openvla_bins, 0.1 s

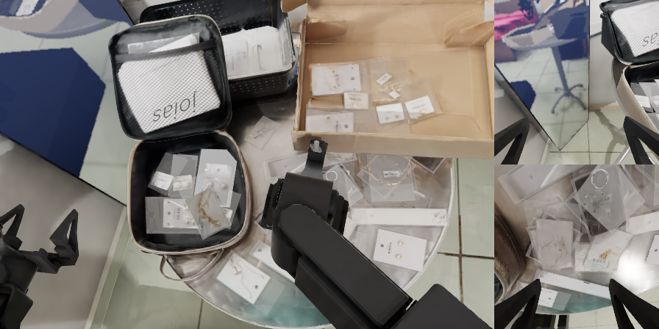R 93 91 654, 12 28 95, 96 20 -18, 73. L -346 86 690, 15 -77 62, 99 7 -15, 99. Camera 750, -13 -30 -95

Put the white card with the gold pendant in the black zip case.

133 129 132 130 131 134 189 128 128 128 128 128 128 253
